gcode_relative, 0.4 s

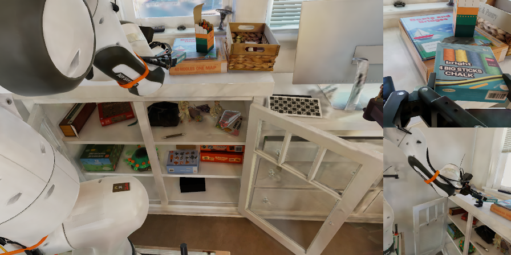R 597 -53 513, 87 -37 -33, -39 -92 2, 81. Camera -186 -253 853, 76 12 -64, 10 -99 -7

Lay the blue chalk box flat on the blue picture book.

G91 G1 X49.1 Y-2.8 Z2.3 A0.1 B-0.1 C2.7 S41.3
